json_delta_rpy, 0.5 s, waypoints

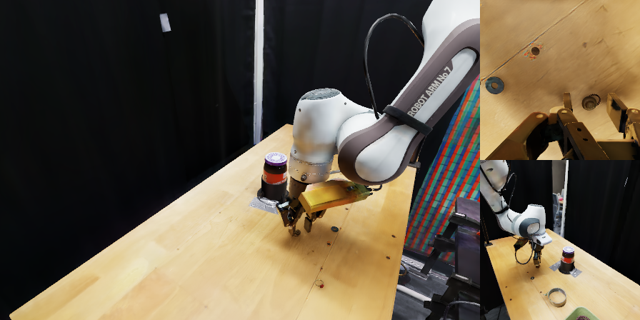R 528 209 19, 0 1 -100, 55 83 1, 42. Camera 357 658 484, 55 -67 -50, -78 -63 -1

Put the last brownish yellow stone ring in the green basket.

{"arm": {"position": {"x": 1.9, "y": 1.1, "z": -4.2}, "rotation": {"roll": -0.4, "pitch": 0.0, "yaw": -1.0}}}
